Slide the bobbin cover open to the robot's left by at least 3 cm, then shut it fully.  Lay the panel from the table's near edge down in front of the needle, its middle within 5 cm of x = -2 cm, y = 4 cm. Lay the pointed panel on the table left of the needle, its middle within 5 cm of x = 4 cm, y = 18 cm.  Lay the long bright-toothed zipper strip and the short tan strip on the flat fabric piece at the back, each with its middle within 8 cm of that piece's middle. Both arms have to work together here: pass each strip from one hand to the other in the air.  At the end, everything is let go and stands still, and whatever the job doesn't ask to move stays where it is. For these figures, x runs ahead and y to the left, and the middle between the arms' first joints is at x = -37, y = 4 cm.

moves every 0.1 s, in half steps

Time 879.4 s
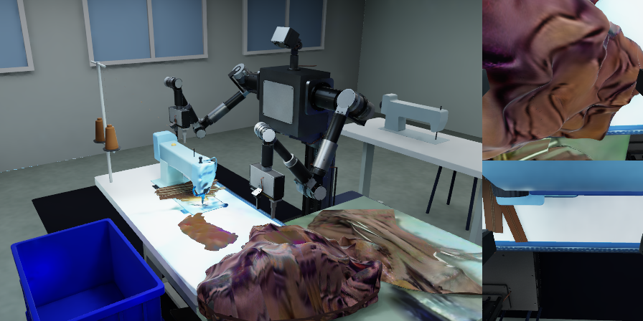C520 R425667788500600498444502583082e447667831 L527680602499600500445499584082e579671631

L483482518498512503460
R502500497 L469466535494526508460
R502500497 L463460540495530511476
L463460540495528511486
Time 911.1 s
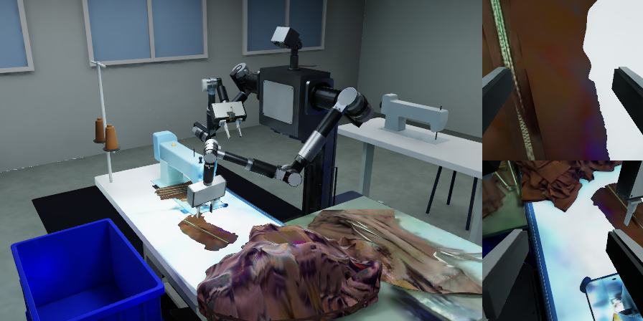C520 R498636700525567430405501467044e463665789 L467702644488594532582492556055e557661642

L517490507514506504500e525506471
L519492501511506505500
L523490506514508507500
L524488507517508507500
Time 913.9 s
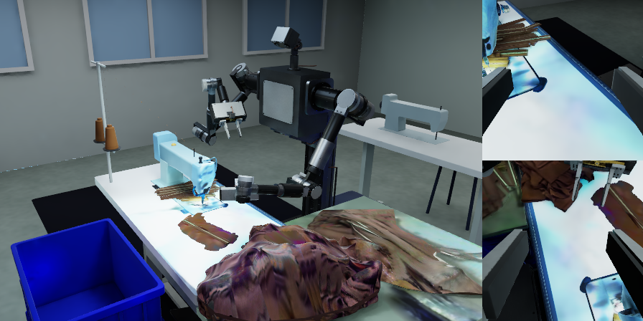C520 R498636700525567430405501467044e464665789 L500680657493531595600500507055e576672637

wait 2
R498504499500502500500e502502501
R494516494504508498500e506504502
R492532487509516497500e513508499
R490548483513522495500e520514499
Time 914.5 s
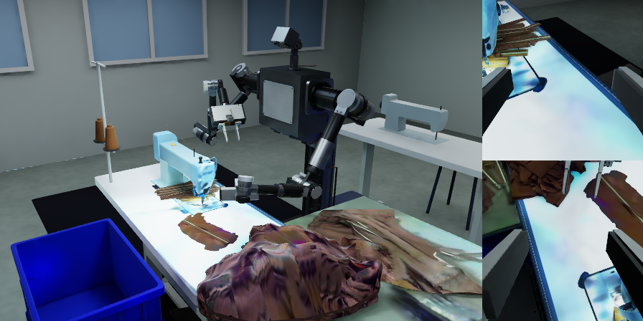C520 R496641698519570431403503477044e465666789 L500680657493531595600500507055e576672637

R490562483517528492500e526518501
R487574484519536493500e533522501
R484584484519540493500e539524502
R486592488521544495500e543526505
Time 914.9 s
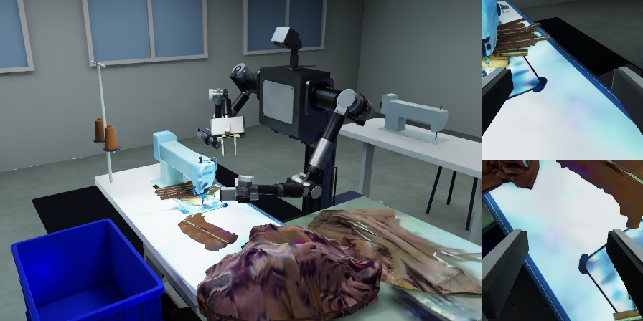C520 R491658695503579439401509507044e472671789 L500680657493531595600500507055e576672637

R486596496521548497500e547524502
R487596501520550499500e550526505
R488594507518552502500e552526506
R493588514514552504500e555524508
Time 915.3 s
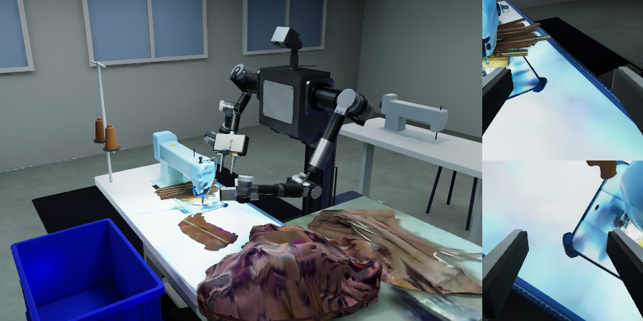C520 R487678696480586454412505548044e483676790 L500680657493531595600500507055e576672637

R495580521510552507500e557524509
R498570525507552512500e558520507
R498558528504550515500e556518506
R503546528500546517500e556516506
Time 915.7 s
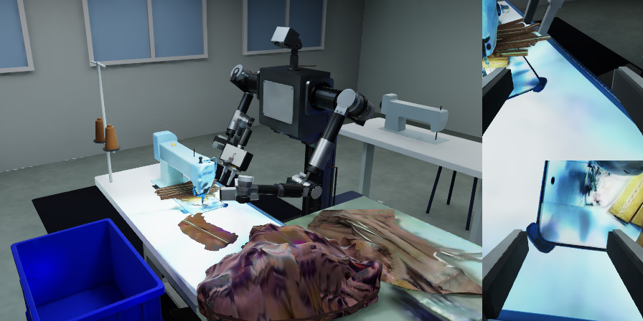C520 R485692701455584470439495579044e495680792 L500680657493531595600500507055e576672637

R504532529495544518500e555514508
R507522529494540520500e550512507
R511514527492534519500e546508507
R512504522489530519500e543508507
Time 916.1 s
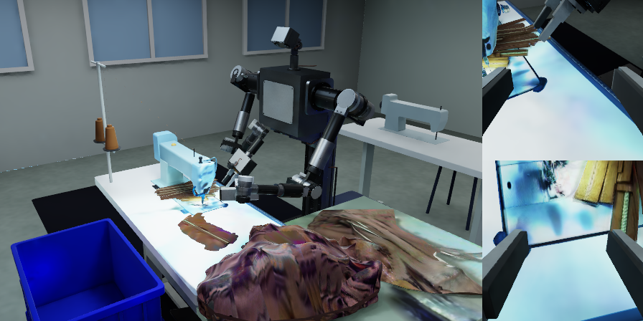C520 R486696708435574482466494594044e505683794 L500680657493531595600500507055e576672637

R510498521488526518500e539506507
R512496518490520515500e532504507
R510496514492516512500e527502503
R509494508492510509500e519502503
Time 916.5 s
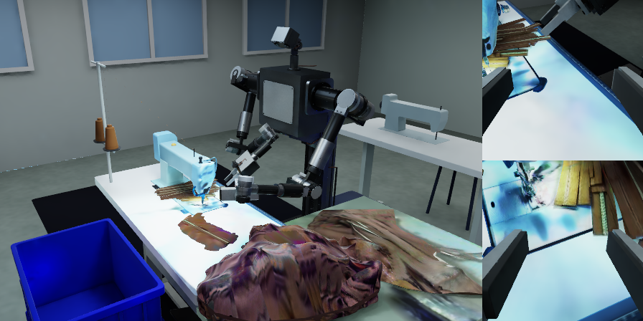C520 R487695711425565487481498598044e512684795 L500680657493531595600500507055e576672637

R507496504494506506500e511502502
R503500502e503500499
hold
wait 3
R489506495501504503500e501498498
